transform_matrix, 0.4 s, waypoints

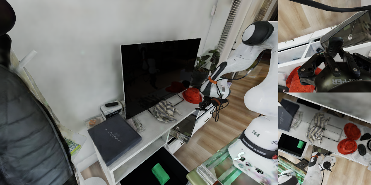R 409 -281 558, 14 0 -99, 12 99 2, 37. Camera -28 632 1222, 75 -41 -52, -47 -88 2
matrix: -0.984 0.115 0.136 0.409 0.117 0.993 0.002 -0.281 -0.135 0.017 -0.991 0.558; gripper: 0.037

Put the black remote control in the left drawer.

matrix: -0.994 0.092 0.064 0.354 0.091 0.996 -0.013 -0.117 -0.065 -0.007 -0.998 0.566; gripper: 0.000
